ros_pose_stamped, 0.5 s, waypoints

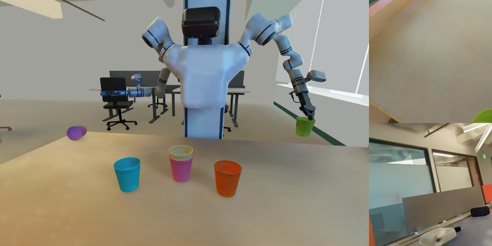R -57 -549 230, 63 -77 2, -76 -63 -17, 63. L -70 519 128, 55 19 -81, 50 -85 14, 2. Camera 835 38 341, -95 -15 -28, -15 99 0
right_pose: {position: {x: -0.0567, y: -0.5486, z: 0.2301}, orientation: {x: 0.605, y: -0.351, z: 0.670, w: 0.251}}
right_gripper: {position: 0.0633}
left_pose: {position: {x: -0.0699, y: 0.5188, z: 0.1284}, orientation: {x: -0.913, y: -0.269, z: -0.305, w: 0.012}}
left_gripper: {position: 0.0024}

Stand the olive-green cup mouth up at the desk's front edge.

right_pose: {position: {x: -0.0568, y: -0.5487, z: 0.2301}, orientation: {x: 0.605, y: -0.350, z: 0.670, w: 0.251}}
right_gripper: {position: 0.0639}
left_pose: {position: {x: -0.0719, y: 0.5196, z: 0.0990}, orientation: {x: -0.908, y: -0.268, z: -0.323, w: 0.016}}
left_gripper: {position: 0.0000}
